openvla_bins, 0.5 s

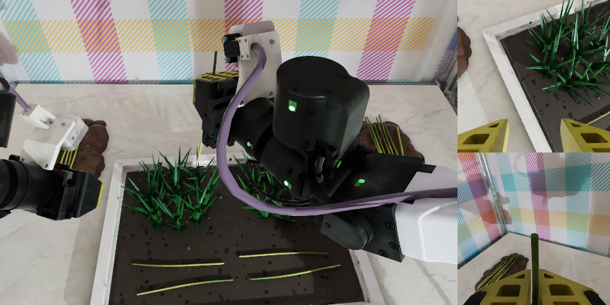R -27 -87 457, -57 -57 59, 82 -30 49, 2. L -215 53 538, 33 13 94, 92 16 -35, 38. Camera 585, 0 -68 -73

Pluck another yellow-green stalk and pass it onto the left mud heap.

114 196 86 81 55 125 0 186 169 41 178 171 141 110
